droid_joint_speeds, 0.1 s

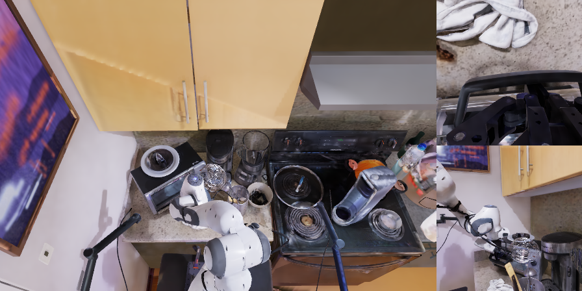R joints 56 -23 -41 -158 -7 151 -14, 398 159 163, 12 24 -96, -57 81 13, 0. Camera -254 -26 1528, 61 0 -79, 0 -100 0

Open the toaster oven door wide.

[0.32, -0.09, -0.75, -0.33, 0.13, 0.50, -0.53, 1.00]
